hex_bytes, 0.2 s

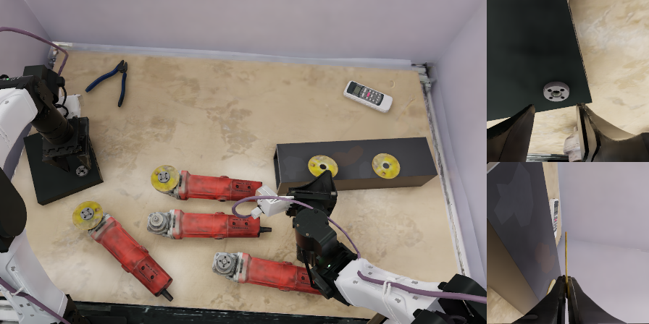R 189 690 281, 6 24 97, 2 -97 24, 1. L -387 760 336, 0 100 0, 99 0 16, 46. Camera 822, 2 91 41, 100 -2 0

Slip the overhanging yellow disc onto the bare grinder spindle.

A4281C800810980791FFF80080080080080080083B
